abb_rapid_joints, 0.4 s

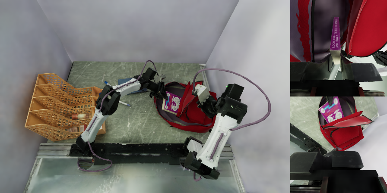R joints -29 56 84 -94 -27 -73, 152 -335 289, 55 22 -81, 68 -68 28, 0. L joints -43 141 115 -21 51 -45, 320 -181 109, -20 -87 -45, -19 -42 89, 25. Camera -185 -18 960, 52 -2 -85, 0 -100 3
T_ROB_R: MoveAbsJ [-29.1,55.5,84.1,-93.6,-27.1,-72.6], vmax, fine, tool0;
T_ROB_R: g_MoveTo 0.0;
T_ROB_L: MoveAbsJ [-43.4,140.7,115.2,-21.3,51.0,-45.2], vmax, fine, tool0;
T_ROB_L: g_MoveTo 25.5;

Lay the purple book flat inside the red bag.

T_ROB_L: MoveAbsJ [-47.8,149.6,122.0,-7.9,50.9,-54.7], vmax, fine, tool0;
T_ROB_L: g_MoveTo 0.0;
